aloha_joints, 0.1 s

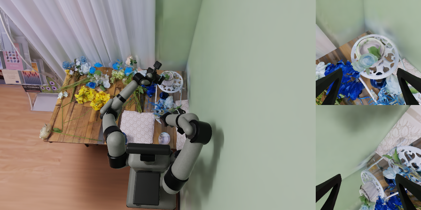R joints -140 24 -128 -125 -42 -25 -55, 313 -172 321, 56 -53 -64, -33 56 -76, 89. L joints -49 19 -33 -94 58 56 11, 609 -17 362, 64 -47 -61, -59 -81 0, 89. Camera -160 -37 1362, 46 1 -89, 6 -100 2
[-0.847, 0.332, -0.576, -1.649, 1.016, 0.978, 0.190, 0.99, -2.442, 0.420, -2.234, -2.179, -0.735, -0.442, -0.952, 0.99]

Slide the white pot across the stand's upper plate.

[-0.847, 0.332, -0.576, -1.649, 1.016, 0.979, 0.190, 1.00, -2.442, 0.420, -2.234, -2.179, -0.735, -0.442, -0.952, 1.00]
